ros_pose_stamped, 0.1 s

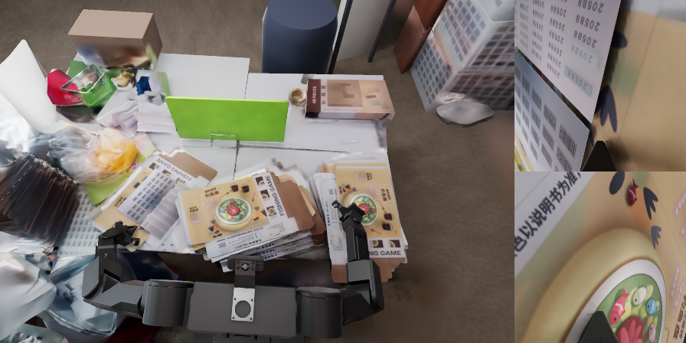R 517 -465 74, 74 -27 -62, 44 -50 74, 0. L 386 566 17, 67 -34 -66, -65 15 -74, 0. Camera -101 -35 1410, 51 2 -86, 5 -100 1
right_pose: {position: {x: 0.5171, y: -0.4651, z: 0.0743}, orientation: {x: 0.812, y: 0.390, z: 0.304, w: 0.310}}
right_gripper: {position: 0.0000}
left_pose: {position: {x: 0.3864, y: 0.5657, z: 0.0169}, orientation: {x: -0.537, y: 0.735, z: -0.367, w: 0.190}}
left_gripper: {position: 0.0000}

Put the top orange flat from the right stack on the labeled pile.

right_pose: {position: {x: 0.4838, y: -0.4580, z: 0.0636}, orientation: {x: 0.821, y: 0.377, z: 0.298, w: 0.306}}
left_pose: {position: {x: 0.3499, y: 0.5839, z: 0.0075}, orientation: {x: -0.549, y: 0.738, z: -0.349, w: 0.177}}
